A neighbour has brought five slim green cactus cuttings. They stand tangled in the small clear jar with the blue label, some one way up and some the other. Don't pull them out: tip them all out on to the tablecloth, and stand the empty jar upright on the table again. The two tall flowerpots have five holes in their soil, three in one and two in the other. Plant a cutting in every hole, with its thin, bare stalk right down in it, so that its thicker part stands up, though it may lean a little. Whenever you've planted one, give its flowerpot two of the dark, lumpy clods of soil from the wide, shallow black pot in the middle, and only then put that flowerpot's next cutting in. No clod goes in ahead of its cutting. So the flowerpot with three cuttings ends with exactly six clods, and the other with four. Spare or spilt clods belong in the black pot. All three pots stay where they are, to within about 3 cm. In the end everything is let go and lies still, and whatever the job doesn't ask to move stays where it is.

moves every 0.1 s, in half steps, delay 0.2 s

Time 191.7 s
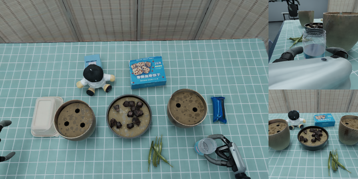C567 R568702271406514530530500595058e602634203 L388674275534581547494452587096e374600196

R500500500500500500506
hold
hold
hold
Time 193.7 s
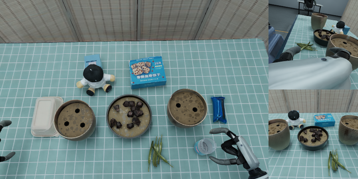C567 R562679270405530505499478598060e610616210 L388674275534581547494452587096e374600196

R458498500527460473485
R458502500525458473494
R458504502525458473500
R458506502525458471500
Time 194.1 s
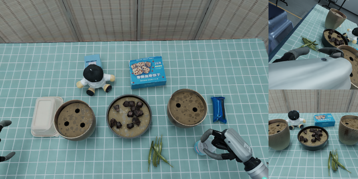C567 R555679270412547489470466589019e608615217 L388674275534581547494452587096e374600196

R456508500525460473500
R460510502525460473500
R458512502525458473500
R458514502525458471500
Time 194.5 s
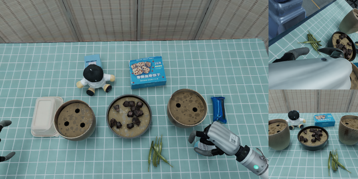C567 R547681270429566476439460569019e604613226 L388674275534581547494452587096e374600196

R460518502525460471500
R460520500523460473500
R458520500523458473500
R460522502525458473500
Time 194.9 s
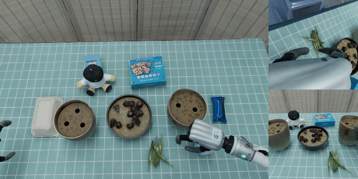C567 R538685271455585472413466537019e598609237 L388674275534581547494452587096e374600196

R460524502525460473500
R458528500525460471500
R458528500525460471500
R458530500525460473500
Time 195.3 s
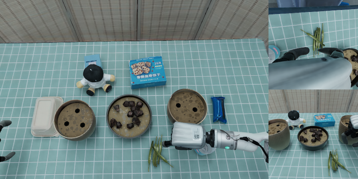C567 R530690271480596479402481505019e590603246 L388674275534581547494452587096e374600196

R460534502523460473500
R458540500523460471500
R458542500525460473500
R468542499519468479500
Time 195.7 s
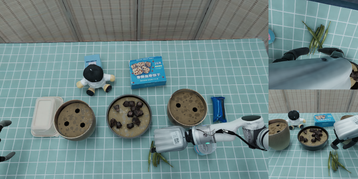C567 R522696271501600492402499479019e581599253 L388674275534581547494452587096e374600196

R478542499513478485500
R490526500506490492500
R496510500
hold
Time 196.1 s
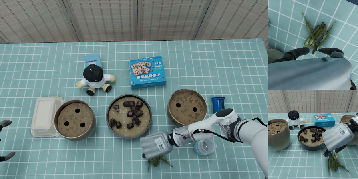C567 R517704271515599506409516461019e571598257 L388674275534581547494452587096e374600196

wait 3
R500518502
R500534502
R500534498
R500526496
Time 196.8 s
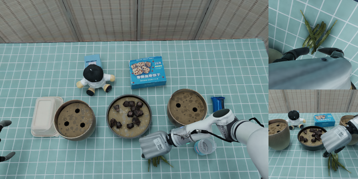C567 R517708272515599506409516461019e570601257 L388674275534581547494452587096e374600196

R500518498
R500514498
R500510498500500500492
R500510498500500500492
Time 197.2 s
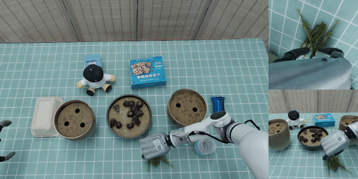C567 R517712272515599506409516461019e569605257 L388674275534581547494452587096e374600196

R500508500500500500487
R500504500500500500491
hold
hold
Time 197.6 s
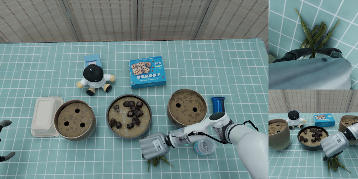C567 R516713272515599507409516461004e569606257 L388674275534581547494452587096e374600196

hold
R504474504504502502500
R506450508508504504500
R513420527520512509500
R518404537530518511500
R515438525518516507500
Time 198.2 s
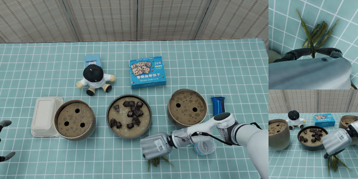C567 R517704273512598514408516464004e574599256 L388674275534581547494452587096e374600196

R506480508504508500500
hold
hold
R498496502
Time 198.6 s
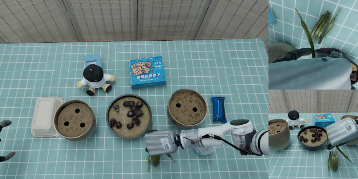C567 R520697276511597521405516472004e581591253 L388674275534581547494452587096e374600196

R498496502
hold
hold
hold
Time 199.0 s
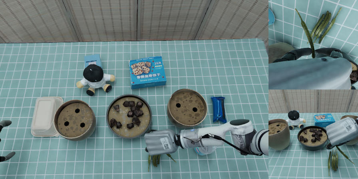C567 R519697276511597521405516472004e582589251 L388674275534581547494452587096e374600196

R506464510510504504500
R511428521520510507500
R519406531526518511500
R522400535530520511500
R528402539533524514500
R530404543537526516500
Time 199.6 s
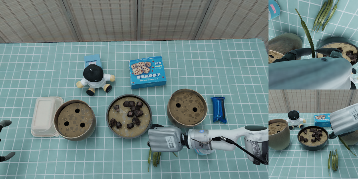C567 R522679282507592538402514483004e590582243 L388674275534581547494452587096e374600196

R532418543537528516500
R530426543539528518500
R530440543539528518500
R528448543537528520500
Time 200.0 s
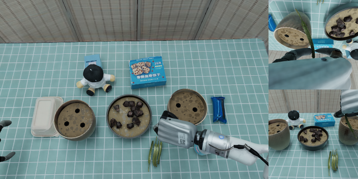C567 R527661292506576564400506503004e602581231 L388674275534581547494452587096e374600196

R528460543537528522500
R528466545539526520500
R528480545539526520500
R528488547541526520500
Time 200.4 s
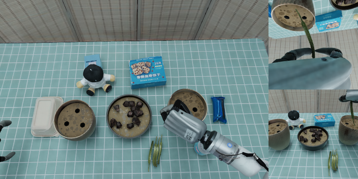C567 R533652302512555583403491520005e608597223 L388674275534581547494452587096e374600196

R526512543539524520500
R522526541537522518500
R513542525524516511500
R505548512514508507500
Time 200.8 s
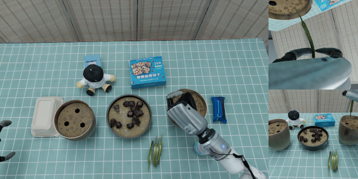C567 R539653311522531592409471531005e605619221 L388674275534581547494452587096e374600196

R500530504506502502500
R498510500
hold
hold
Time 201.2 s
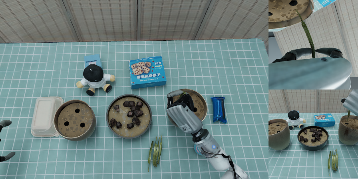C567 R539659313525527593411468533005e598631221 L388674275534581547494452587096e374600196

hold
R498510498
R498520496
R498530494
R500530496
R500530496
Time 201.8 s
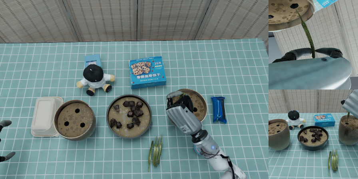C567 R539662313524527593411467533005e597633221 L388674275534581547494452587096e374600196

R500530498
R500526498
R500522498
R500514500498500500532
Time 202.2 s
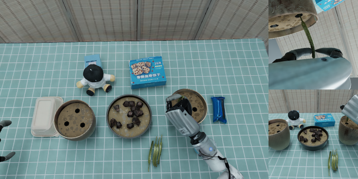C567 R539667312524526593411467532005e594636221 L388674275534581547494452587096e374600196

R498508500498500500532
R500504500500500500520
R500502500500500500506
R498502498
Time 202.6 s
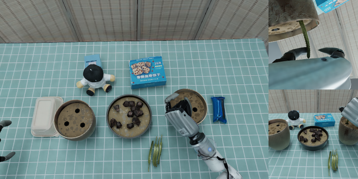C567 R539668312524526593411467532025e593637221 L388674275534581547494452587096e374600196

hold
hold
R510490496
R520478493
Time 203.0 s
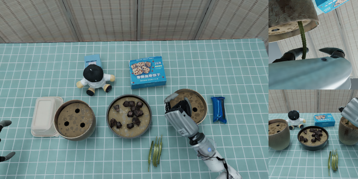C567 R539668312524527593411467532026e593637221 L388674275534581547494452587096e374600196

R522458493
R518446495
R510462498
R506488500
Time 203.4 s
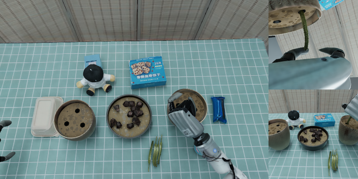C567 R542661311524527593411467532026e598632220 L388674275534581547494452587096e374600196

hold
hold
hold
R482482495488502503500
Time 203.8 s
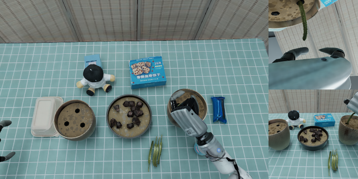C567 R543659311524527593411467532026e601628219 L388674275534581547494452587096e374600196

R464462488474502507500
R443474481459500514500
R433502477451502516500
R425530473447500516507
R423544473447500518507
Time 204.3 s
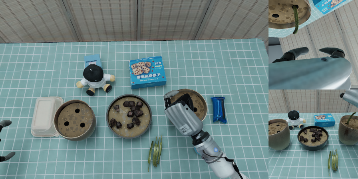C567 R533655308524550583414471542026e604624218 L388674275534581547494452587096e374600196

R421556474447500518505
R417560472447500522500
R419568472447502520500
R421572474447502518500
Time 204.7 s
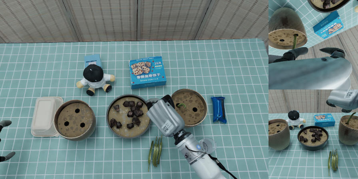C567 R518666302517579559417479552029e600625224 L388674275534581547494452587096e374600196

R423578475449502516500
R427580477451502514500
R429580479453502514500
R431580481455500514500
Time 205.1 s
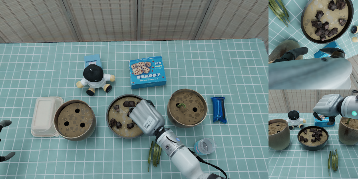C567 R503682297508596526420490560029e591625237 L388674275534581547494452587096e374600196

R449564486467500511500
R464550488478500507500
R480526495488500503500
R492508498
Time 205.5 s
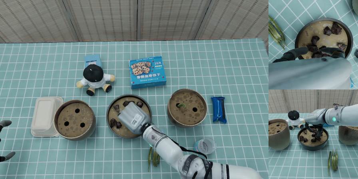C567 R493695294500600501421499562029e583626243 L388674275534581547494452587096e374600196

hold
hold
hold
R500522500
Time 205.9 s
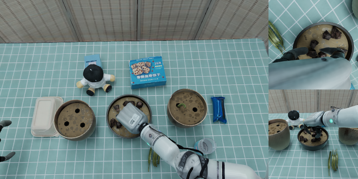C567 R492697294500600499421500561029e581627244 L388674275534581547494452587096e374600196

R500546500
R502552498
R502540498
R500526498
R500520498
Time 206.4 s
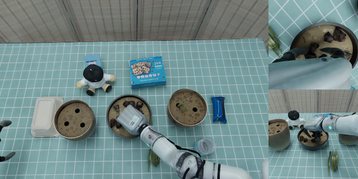C567 R492705294500600500421500561029e580632241 L388674275534581547494452587096e374600196

R500514500500500500490
R502512500500500500490
R500506500500500500474
R500502500500500500478
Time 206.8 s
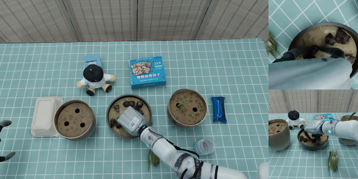C567 R492707294500600500421500561028e579634239 L388674275534581547494452587096e374600196

R500502500500500500488
R500502500500500500488
R500500500500500500488
R504476502
R506452502502502500490
R520424511506504498490
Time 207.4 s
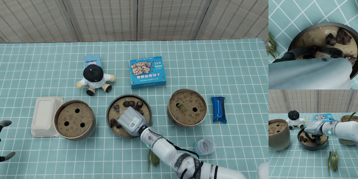C567 R492707294500600499421500561018e580632240 L388674275534581547494452587096e374600196

R532412511508506498490
R547406520512508499490
R553408522514510499490
R561414527514512497490
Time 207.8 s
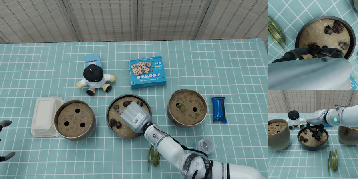C567 R498690296500600505423497564018e585622243 L388674275534581547494452587096e374600196

R563418525514512497490
R567424527516512499490
R569430527516512499490
R559448523514512499490
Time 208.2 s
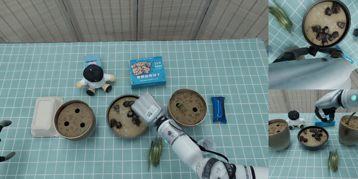C567 R510673301502599515428491569018e593611242 L388674275534581547494452587096e374600196

R543462518510508498490
R522484507504504498490
R508494504
hold
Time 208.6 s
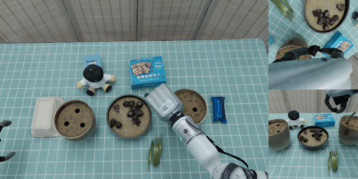C567 R519665304504598522433487573018e598607238 L388674275534581547494452587096e374600196

hold
R526500509506510508490
R549500520509520518490
R567492527511528521490
R565478529513528521490
